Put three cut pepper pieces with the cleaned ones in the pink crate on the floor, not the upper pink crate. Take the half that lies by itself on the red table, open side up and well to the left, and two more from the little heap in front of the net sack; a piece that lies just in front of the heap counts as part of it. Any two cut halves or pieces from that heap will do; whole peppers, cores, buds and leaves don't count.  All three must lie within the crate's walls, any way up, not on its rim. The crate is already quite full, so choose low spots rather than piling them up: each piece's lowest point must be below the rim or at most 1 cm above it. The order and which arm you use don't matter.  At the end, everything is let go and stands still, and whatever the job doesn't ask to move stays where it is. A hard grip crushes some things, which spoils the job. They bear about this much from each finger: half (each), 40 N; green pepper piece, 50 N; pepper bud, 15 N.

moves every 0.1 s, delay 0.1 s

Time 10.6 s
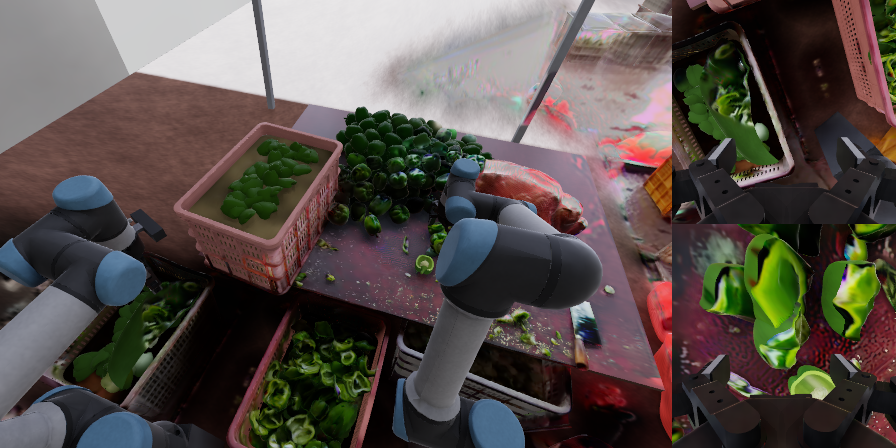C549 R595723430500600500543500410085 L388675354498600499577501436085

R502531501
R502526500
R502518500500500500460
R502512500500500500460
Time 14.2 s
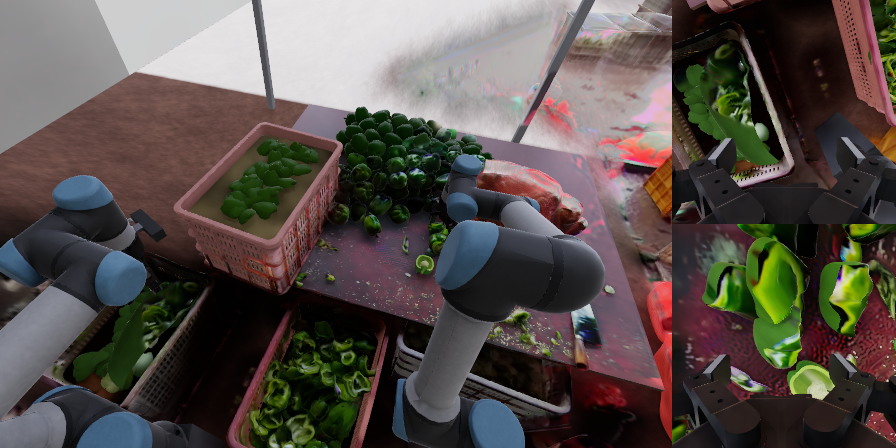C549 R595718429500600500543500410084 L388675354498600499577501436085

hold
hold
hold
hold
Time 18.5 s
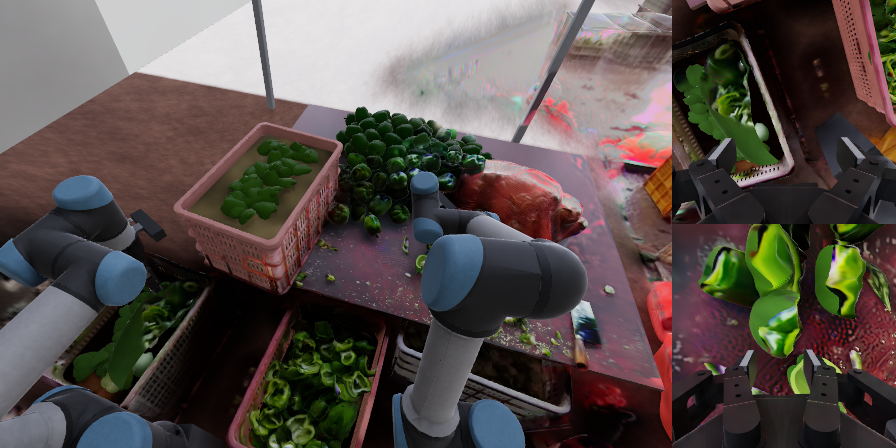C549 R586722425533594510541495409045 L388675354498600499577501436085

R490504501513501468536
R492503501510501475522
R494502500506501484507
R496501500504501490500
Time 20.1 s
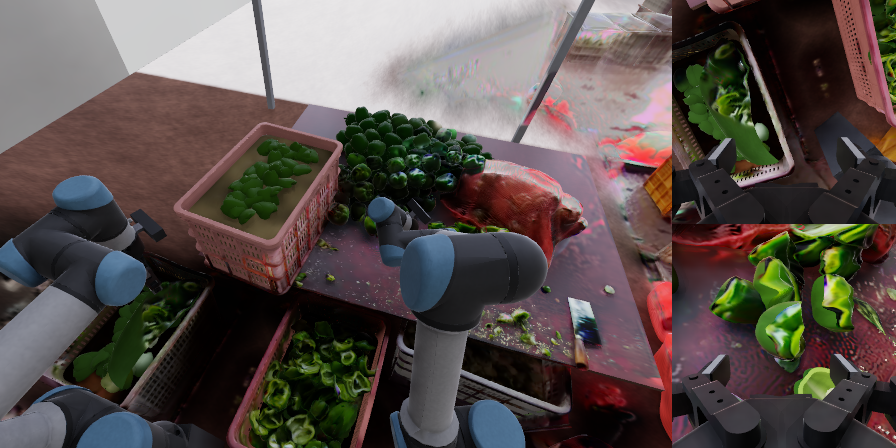C549 R583724426564574521538493408085 L388675353498600499577501436085

R529527509
R534533511
R536536511
R532533510
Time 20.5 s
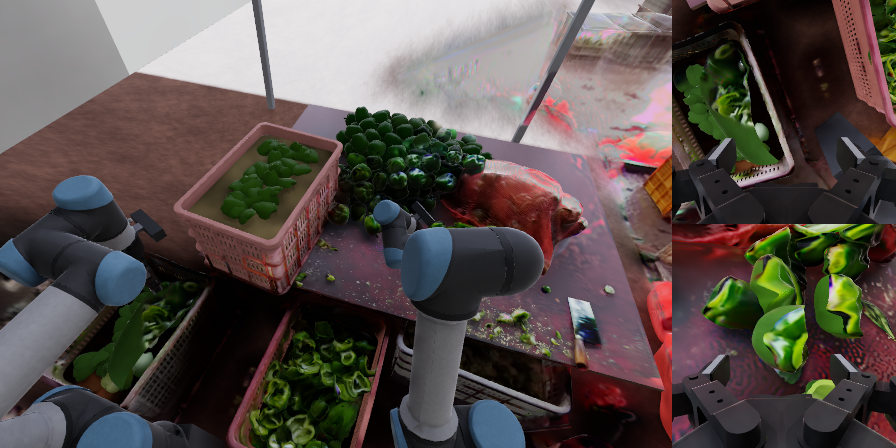C549 R588730428564574521538493408085 L388675353498600499577501436085

R527529509
R522524507
R518519506
R512513504
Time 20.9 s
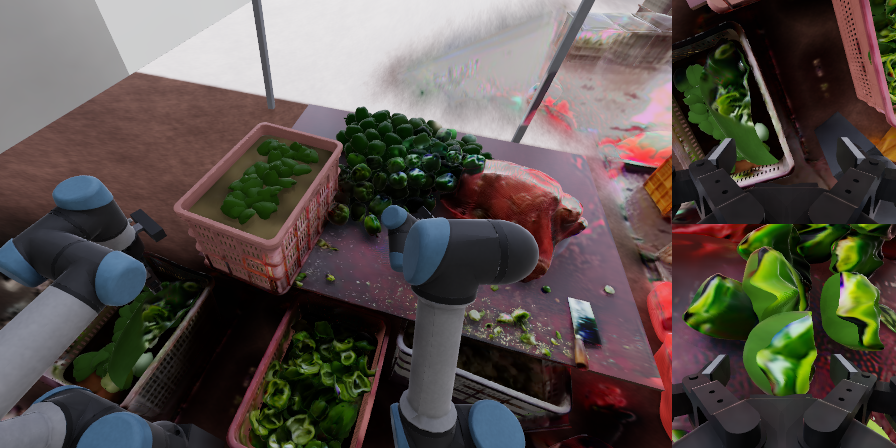C549 R595736430564574521538493408085 L388675353498600499577501436085

R508508503
R505504502500501500460
R503502501500501500460
R502501501500501500460
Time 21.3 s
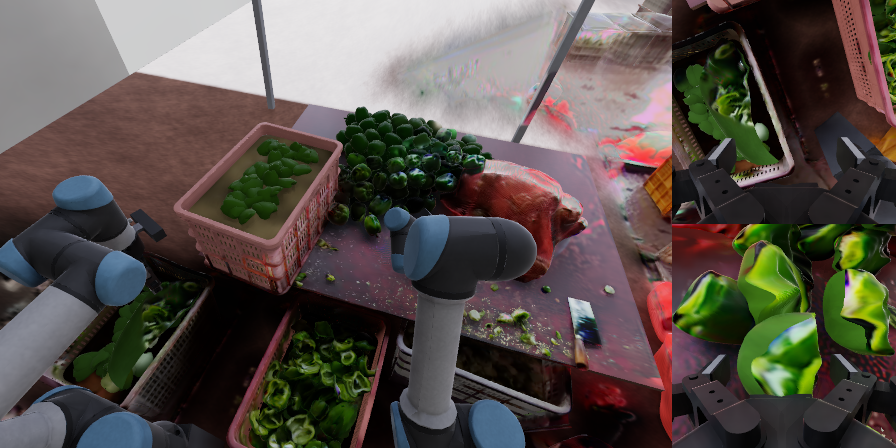C549 R597740430564574521538493408085 L388675353498600499577501436085

R502500501
R501499501500500500460
R501499501500500500460
R500499501500500500460
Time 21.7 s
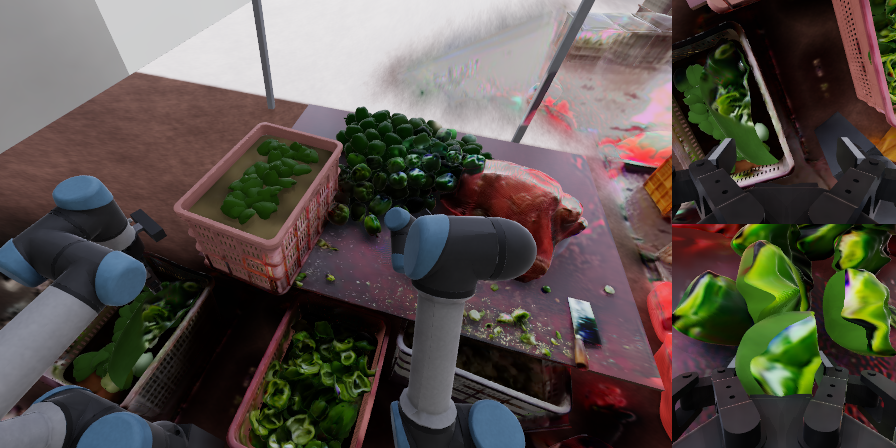C549 R598740430564574521538493408056 L388675353498600499577501436085

R500499500500500500460
R500499500500500500460
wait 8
R498497499
R496493498
R494490497
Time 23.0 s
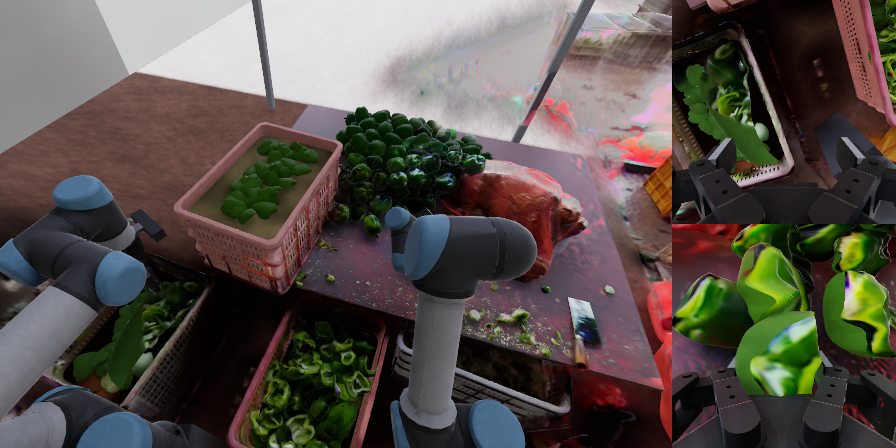C549 R598739431564574521538493408056 L388675353498600499577501436085

R493487496
R494490497
R495493497
R497496498
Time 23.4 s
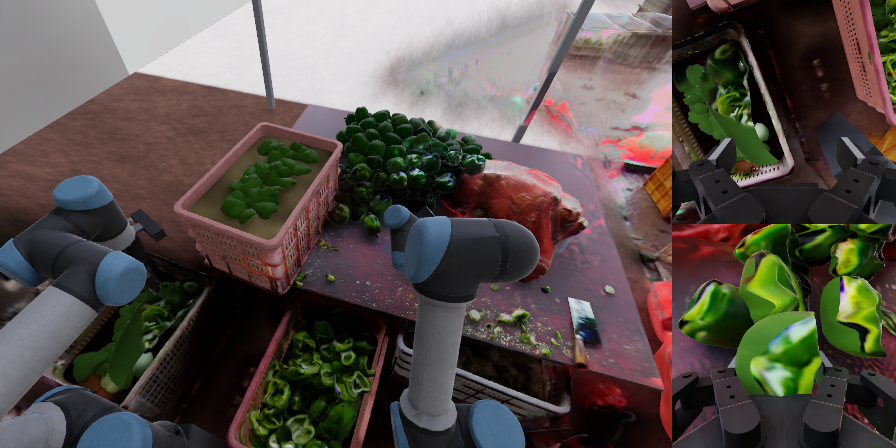C549 R597736430564574521538493408056 L388675353498600499577501436085

R498499498
R498500499
R499501499
R499501499
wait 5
R498493499
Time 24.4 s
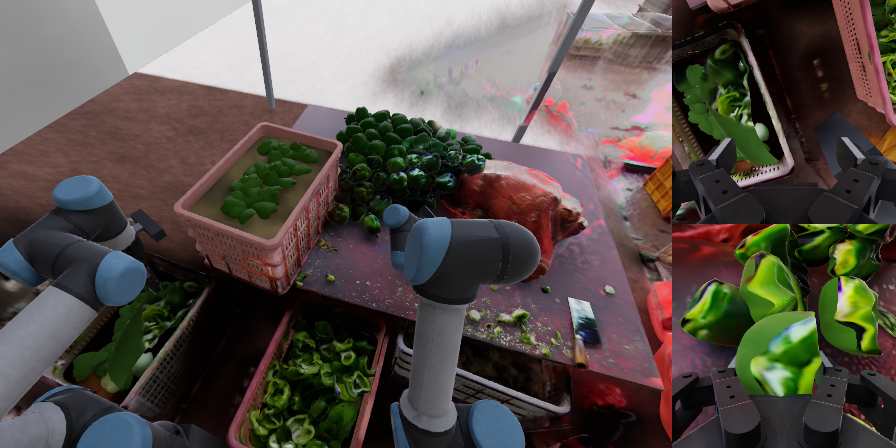C549 R596736430564574521538493408055 L388675353498600499577501436085

R497487498
R491469495500500502490
R485454492499500503490
R468448479496499512490
R453445467493499519490
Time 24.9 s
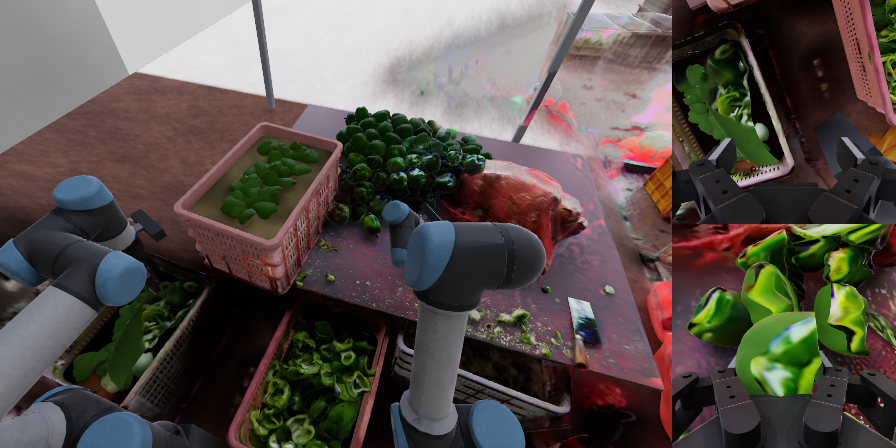C549 R594730428563575520538493408055 L388675353498600499577501436085

R436454452491498528490
R424463441488498534490
R416476432487498538490
R411485427486499540490
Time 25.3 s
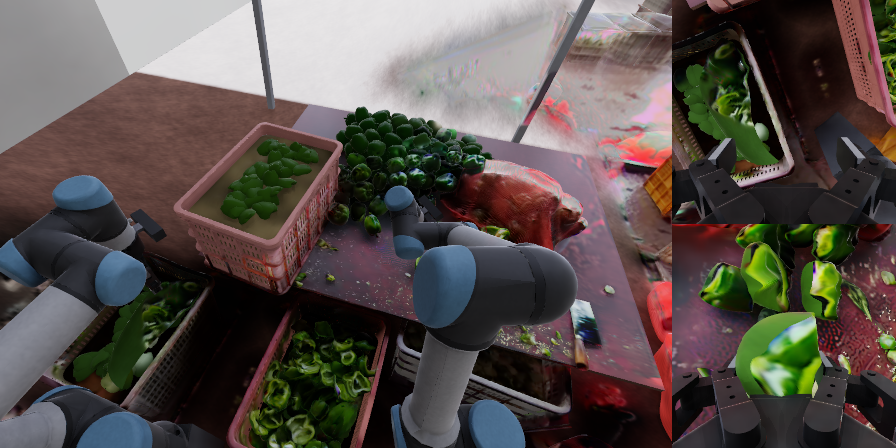C549 R580719419546587515540495409055 L388675353498600499577501436085

R409493424486499539490
R408497423486499538490
R409499423489499530490
R409500424492499522490
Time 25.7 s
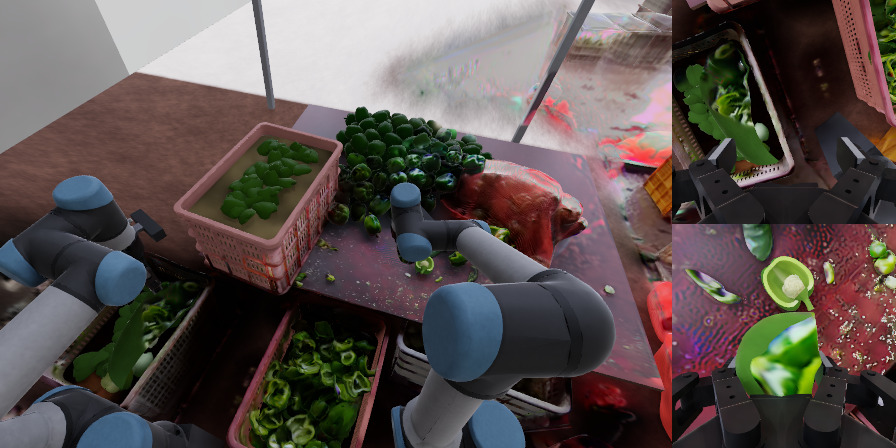C549 R561717404519598507542498410055 L388675353498600499577501436085

R410503424495499513490
R411505424497500507490
R412512425499500504490
R413517425
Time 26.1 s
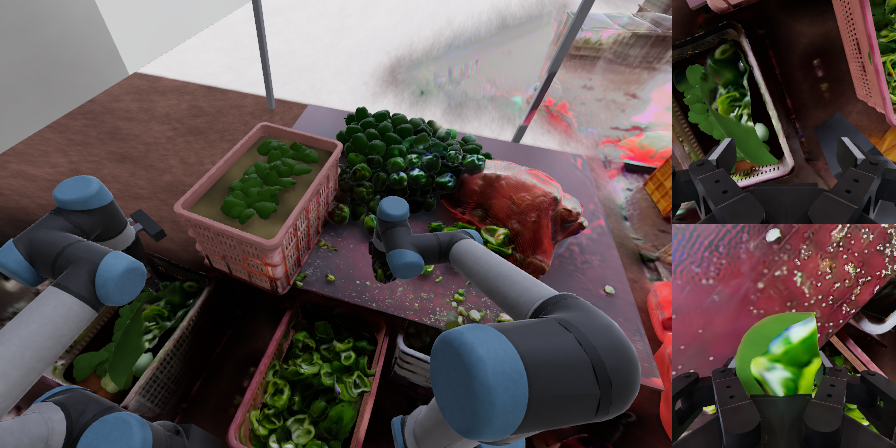C549 R536717384501600500543500410055 L388675353498600499577501436085

R416527427
R418535429
R423549434
R428561438
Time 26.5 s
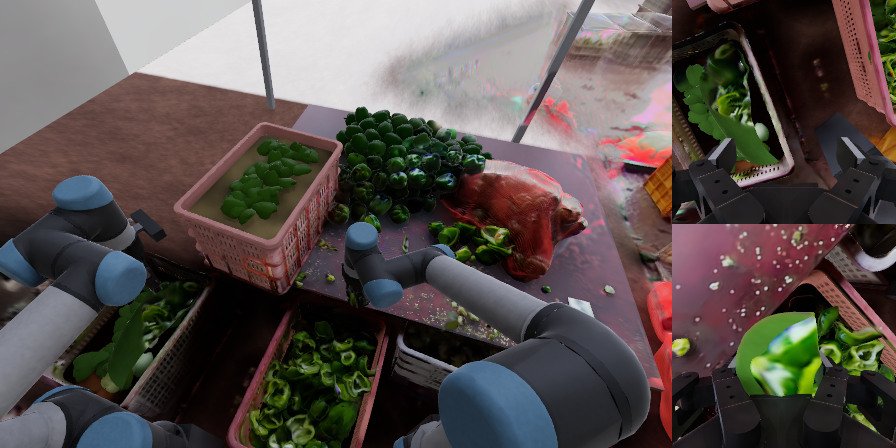C549 R516723366500600500543500410055 L388675353498600499577501436085

R439576447
R448588455
R463592467
R474592476
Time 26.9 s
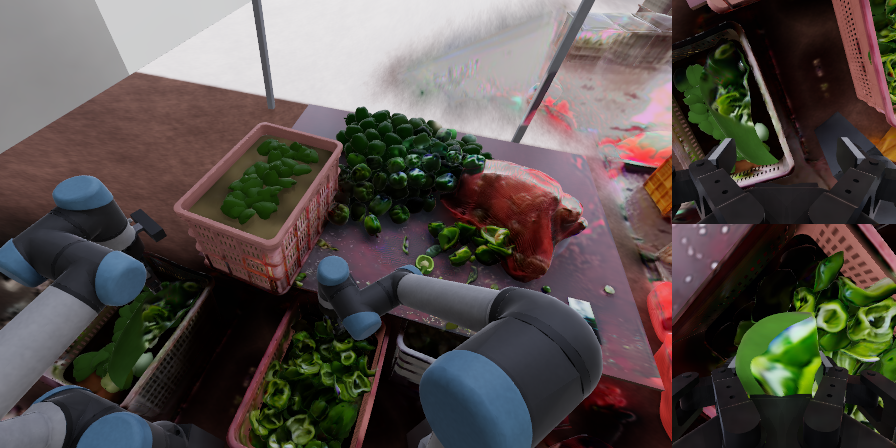C549 R500740354500600501543500410055 L388675353498600499577501436085

R484580485
R491568491
R496552495
R498541497
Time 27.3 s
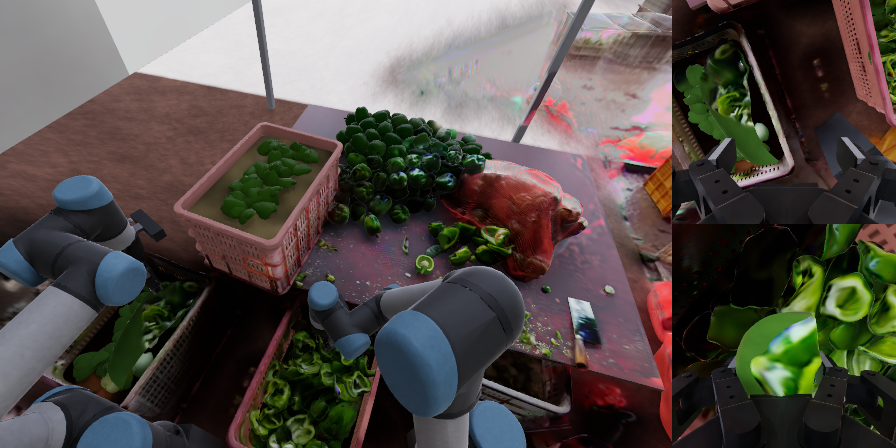C549 R495759349500600501543501410055 L388675353498600499577501436085

R499527499
R499517499
R499510500499500500525
R499506500499500500525
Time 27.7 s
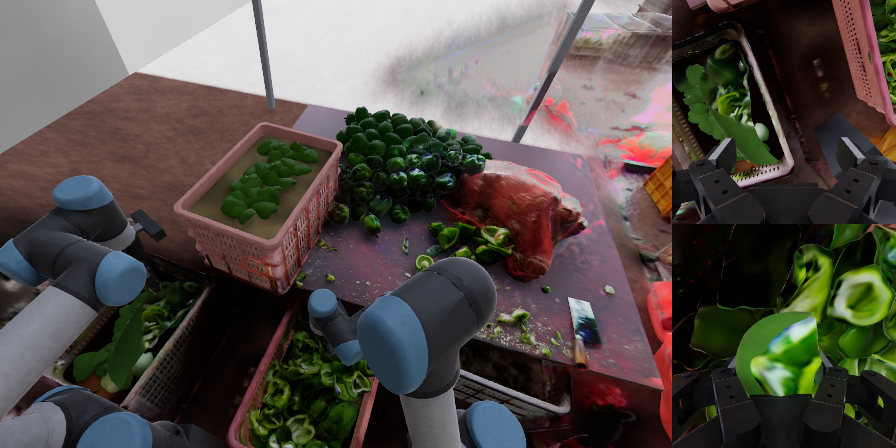C549 R495767349500600501543500410055 L388675353498600499577501436085

R499504500500500500525
R499503500500500500525
R499501501500500500523
R499501501500500500507
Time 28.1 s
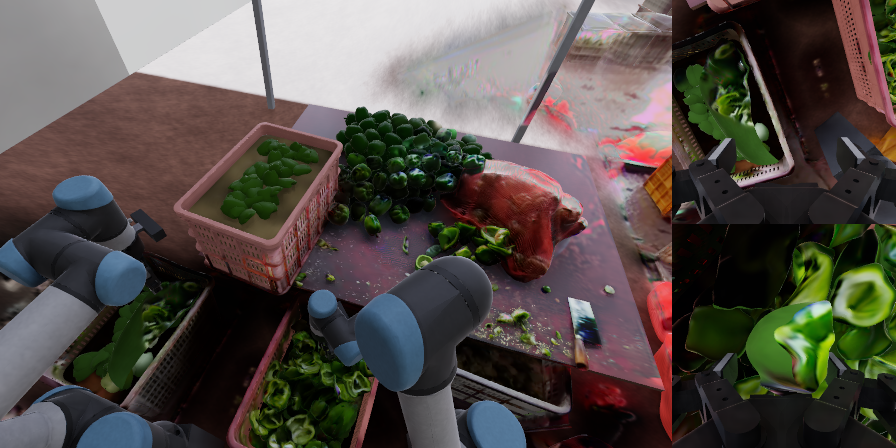C549 R495768349500600500543500410076 L388675353498600499577501436085

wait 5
R500492500
R500485500
R500464500
R500446500
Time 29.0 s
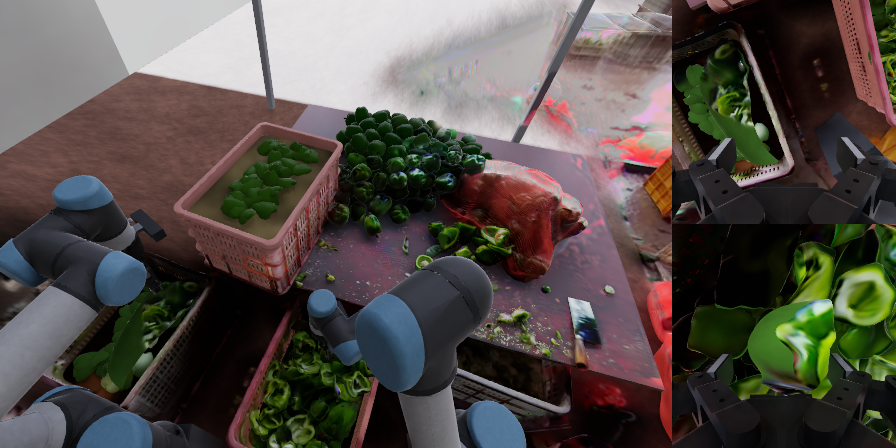C549 R494767349500600500543500410080 L388675353498600499577501436085

R504424502501500500490
R508408504501499500490
R521400510502499500490
R532397516502498501490
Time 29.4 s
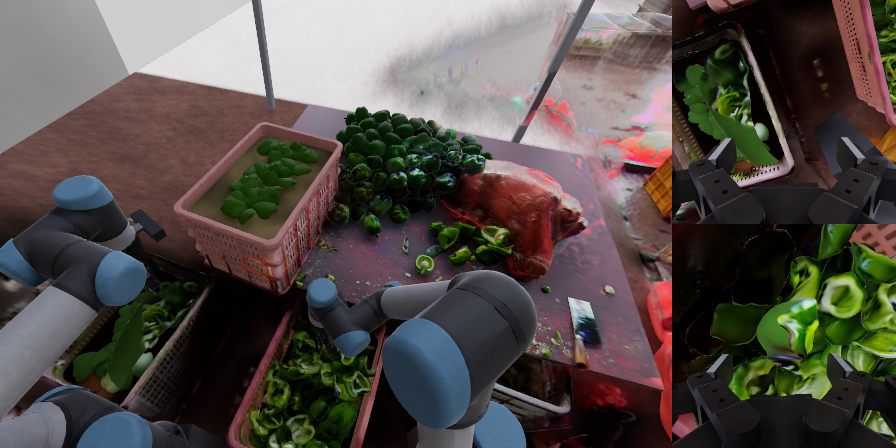C549 R495751349500600500544500410076 L388675353498600499577501436085

R549404525503498501500
R563413532504497501500
R576428539505496500500
R586441543505496500500
